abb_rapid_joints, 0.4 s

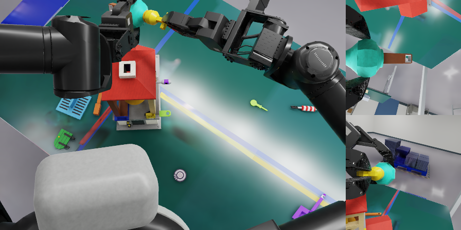R joints -77 -65 64 -109 -165 27 -30, 515 -71 426, 44 78 -44, 3 -50 -87, 10. L joints 45 161 61 -111 -89 -54 -21, 565 11 378, 76 -15 -63, 64 6 77, 69. Camera 78 -111 1114, 29 2 -96, 6 -100 0
T_ROB_R: MoveAbsJ [-76.9,-65.2,64.2,-108.9,-165.3,27.4,-30.4], vmax, fine, tool0;
T_ROB_R: g_MoveTo 10.0;
T_ROB_L: MoveAbsJ [45.0,160.6,61.2,-111.1,-89.0,-53.8,-21.1], vmax, fine, tool0;
T_ROB_L: g_MoveTo 69.0;

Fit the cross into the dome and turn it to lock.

T_ROB_R: MoveAbsJ [-76.8,-65.2,64.1,-108.9,-165.4,27.5,-30.5], vmax, fine, tool0;
T_ROB_R: g_MoveTo 52.2;
T_ROB_L: MoveAbsJ [45.0,160.6,61.2,-111.2,-89.0,-53.7,-21.0], vmax, fine, tool0;
T_ROB_L: g_MoveTo 27.4;
